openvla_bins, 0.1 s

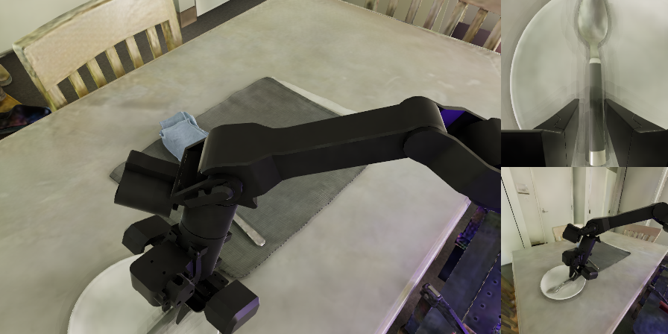R -98 186 564, -32 84 44, -76 -50 41, 22. Camera 569, 0 -70 -71

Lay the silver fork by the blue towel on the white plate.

131 121 125 128 128 128 67
